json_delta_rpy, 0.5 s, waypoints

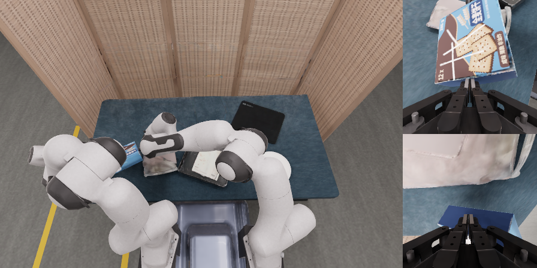R 419 378 142, -5 56 -83, -100 -5 3, 2. L 329 561 149, 26 -51 -82, -88 -47 1, 1. Camera -126 28 1239, 50 2 -86, 3 -100 -1

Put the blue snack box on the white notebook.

{"right": {"position": {"x": 7.2, "y": -142.7, "z": 16.1}, "rotation": {"roll": 0.9, "pitch": -1.4, "yaw": -1.1}}, "left": {"position": {"x": 43.4, "y": -145.4, "z": 12.3}, "rotation": {"roll": 0.4, "pitch": -0.3, "yaw": -9.2}, "grip": 0.00}}
